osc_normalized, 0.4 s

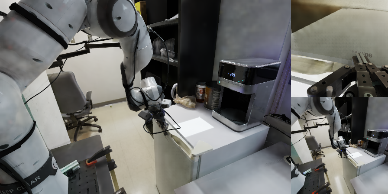R 546 213 -23, 17 -25 -95, -1 97 -25, 0. Camera 200 -380 528, 34 85 -41, 91 -40 -7

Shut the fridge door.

[0.000, 0.000, 0.002, 0.000, 0.000, 0.000, 1.00]
